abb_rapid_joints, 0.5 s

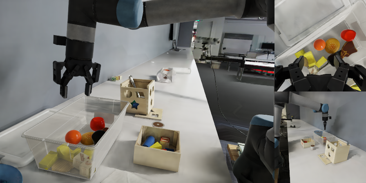R joints -178 -76 87 -106 -88 33, 604 159 186, 9 3 -100, -51 -86 -8, 65. Camera 302 620 361, 23 -93 -29, -96 -26 7
MoveAbsJ [-178.3,-76.5,86.6,-105.6,-88.3,32.7], vmax, fine, tool0;
g_MoveTo 65.5;

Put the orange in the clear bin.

Stop;
